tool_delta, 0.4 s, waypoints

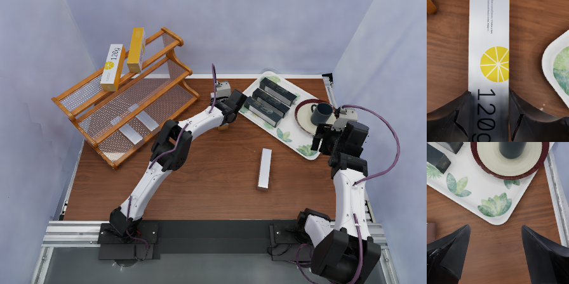R 399 786 454, 13 57 81, 99 0 -16, 67. L 38 936 681, -17 64 75, 98 1 21, 39. Camera 966, 1 87 49, 100 -1 0

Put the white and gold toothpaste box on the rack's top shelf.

R500500500500500500501 L550498456500503499461
